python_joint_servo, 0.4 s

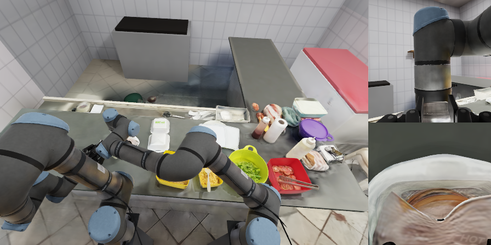R joints -24 -147 -50 -74 90 96, 456 400 20, 0 -1 -100, -50 -87 1, 82. L joints -1 -106 -134 -139 31 197, 366 451 185, 86 -49 17, -49 -87 0, 35. Camera -89 11 963, 64 2 -77, 6 -100 3
right.servo_j([-0.416, -2.557, -0.868, -1.291, 1.569, 1.676])
right.gripper.move(0.082)
left.servo_j([-0.013, -1.858, -2.346, -2.430, 0.533, 3.444])
left.gripper.move(0.035)

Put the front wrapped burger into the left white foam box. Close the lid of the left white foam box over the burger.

right.servo_j([-0.416, -2.554, -0.868, -1.289, 1.571, 1.671])
left.gripper.move(0.034)
